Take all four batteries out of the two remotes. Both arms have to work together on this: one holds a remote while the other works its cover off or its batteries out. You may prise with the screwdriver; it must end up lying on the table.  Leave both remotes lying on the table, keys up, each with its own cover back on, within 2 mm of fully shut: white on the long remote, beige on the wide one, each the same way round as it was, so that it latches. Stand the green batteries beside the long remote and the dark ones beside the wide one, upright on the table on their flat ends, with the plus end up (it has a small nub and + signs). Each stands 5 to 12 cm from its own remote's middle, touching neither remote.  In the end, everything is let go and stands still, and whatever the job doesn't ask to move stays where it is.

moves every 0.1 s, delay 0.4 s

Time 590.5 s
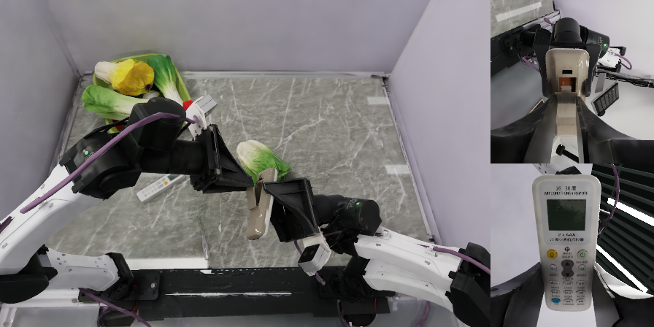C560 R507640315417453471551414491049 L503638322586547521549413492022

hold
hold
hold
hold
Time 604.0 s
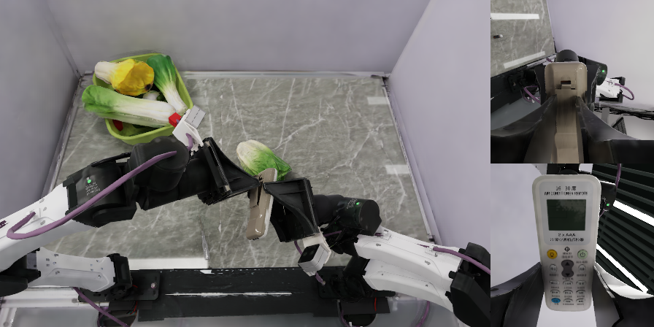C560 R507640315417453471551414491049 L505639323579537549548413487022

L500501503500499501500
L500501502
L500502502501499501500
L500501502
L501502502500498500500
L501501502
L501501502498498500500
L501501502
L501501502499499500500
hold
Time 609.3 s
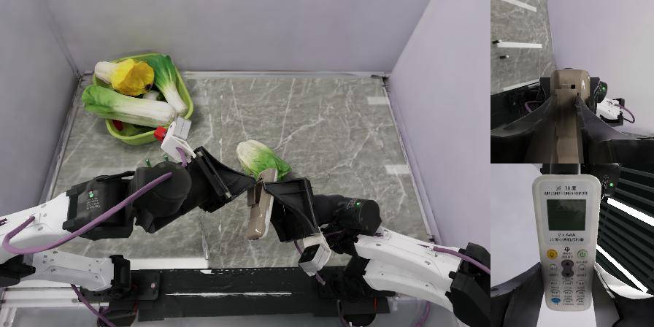C560 R507640315417453471551414491049 L503639324568531566548413490022

hold
hold
hold
hold
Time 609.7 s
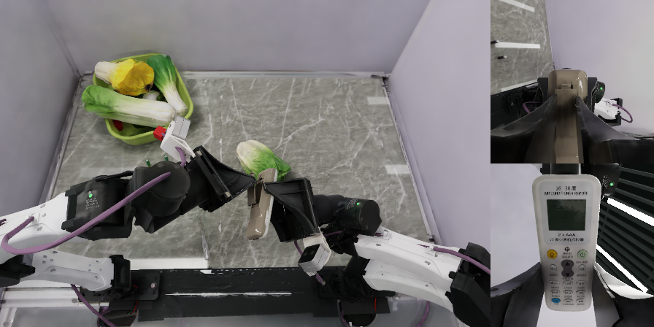C560 R507640315417453471551414491049 L503638324569529566547412490022

hold
hold
hold
hold
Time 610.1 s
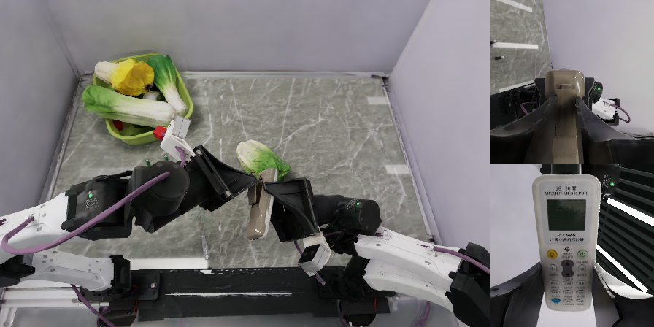C560 R507640315417453471551414491049 L503638324569529566546412490022

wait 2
L501502500
L501502500
L501502500
L501503500
L502503500
L502503499
L502503499
L503503498
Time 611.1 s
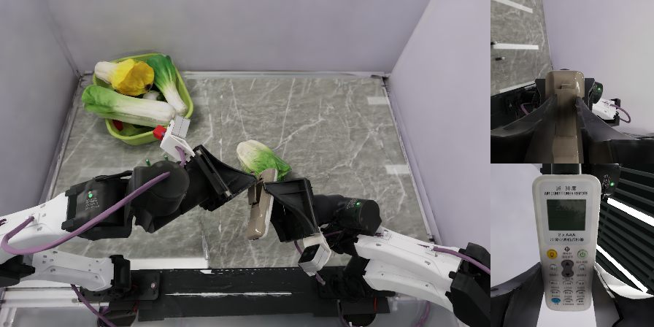C560 R507640315417453471551414491049 L503638324569528567546412489022

L503504498
L503504498
L503504499
L502502500
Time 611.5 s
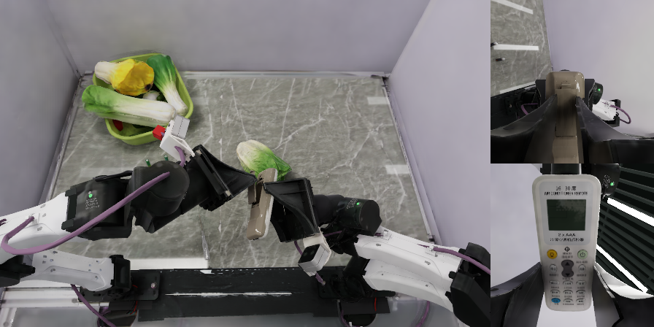C560 R507640315417453471551414491049 L503638324569528567546412489022

L502501500
L502502500
L502502500
L502502499
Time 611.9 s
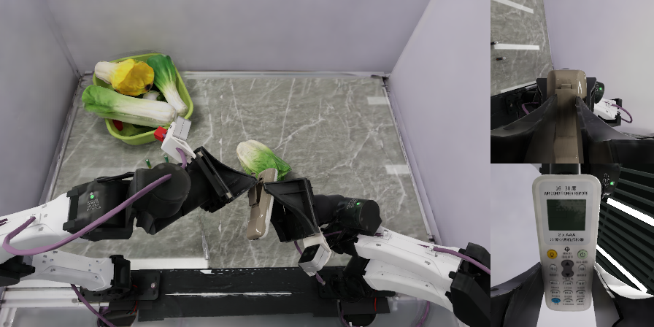C560 R507640315417453471551415491049 L503638324569529567547412489022

L502501499
L502501499
L502501499
L502501499
L502501499
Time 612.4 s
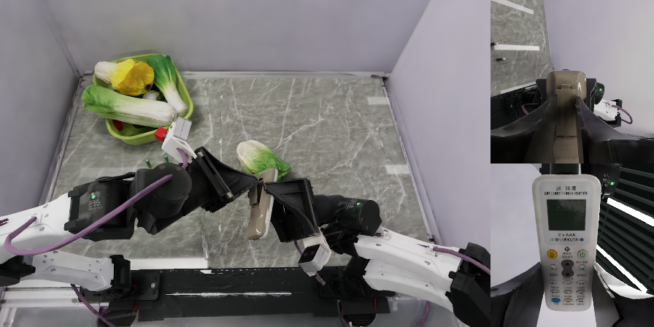C560 R508640315417453470551415491049 L504638324568528567547412489022

L501501499
L501501499
L501501499
L501501499
L501501499
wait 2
L501501499
L501501499
L501501498499501501500
L501501498500502501500
L501501497
L500500497
L500500497500503501500
L500500496500503501500
L500500496
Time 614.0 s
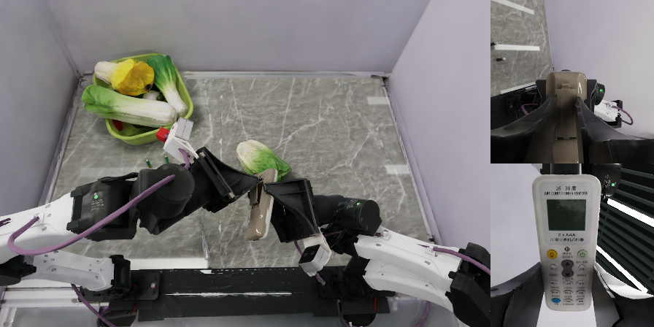C560 R507640315417453470551414491049 L504639324568529567547412490022

L500500497
hold
hold
L497499501
L497498501
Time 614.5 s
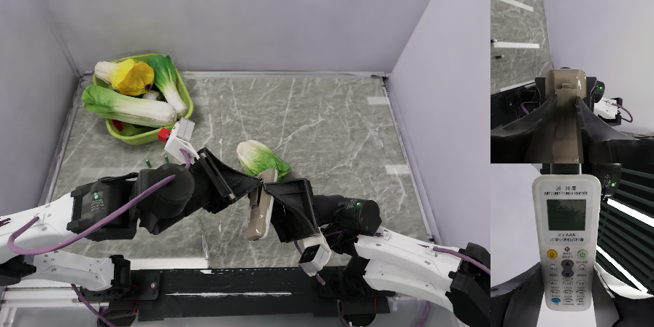C560 R507640315417453470551414491049 L505639323570529566547412489022

L497498501
L498498501
L498498501
L498498501
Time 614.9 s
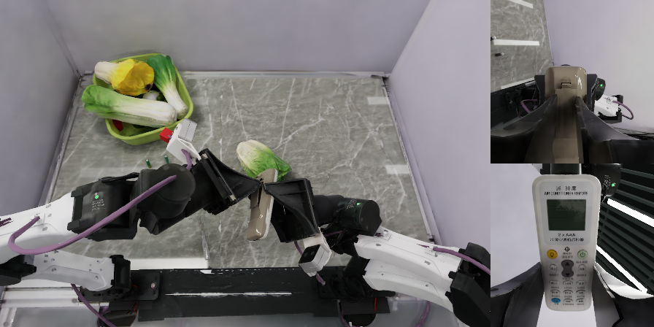C560 R508640315417453470551414491049 L505639323570530564547412489022

L498498501
L498499501
L499498501
L499498501
L499499501500499499490
